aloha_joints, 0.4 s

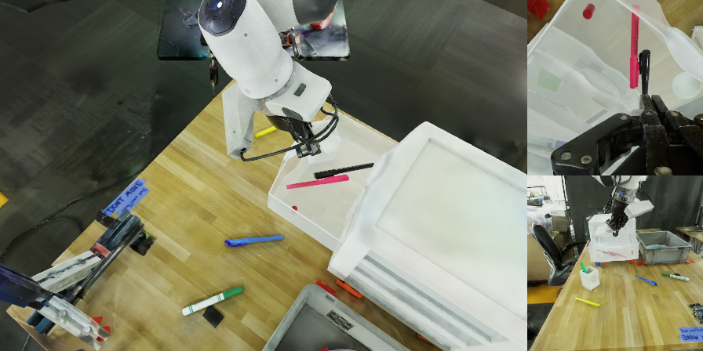R joints -32 29 41 -102 8 129 -99, 664 132 265, 4 42 -91, -99 -11 -9, 0. Camera 1053 33 906, -46 1 -89, 0 100 1
[-0.561, 0.510, 0.722, -1.774, 0.137, 2.253, -1.730, 0.00]

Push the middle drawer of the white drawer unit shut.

[-0.721, 0.434, 0.759, -1.964, 0.288, 2.431, -1.872, 0.00]
